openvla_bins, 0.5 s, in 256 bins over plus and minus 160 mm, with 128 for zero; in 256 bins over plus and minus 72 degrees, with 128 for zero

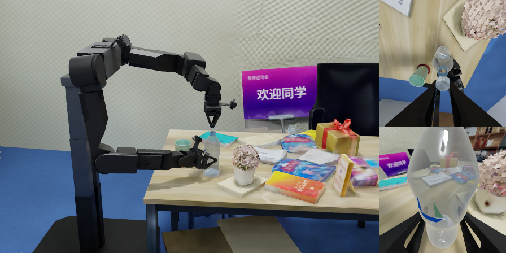R 96 141 1933, 86 0 51, 49 29 -82, 61. L 98 -11 1880, -2 94 34, 9 34 -94, 26. Camera 882, 0 -94 -34

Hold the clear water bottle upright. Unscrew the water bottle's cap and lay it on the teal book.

128 128 128 128 128 128 125 129 126 128 128 128 128 35
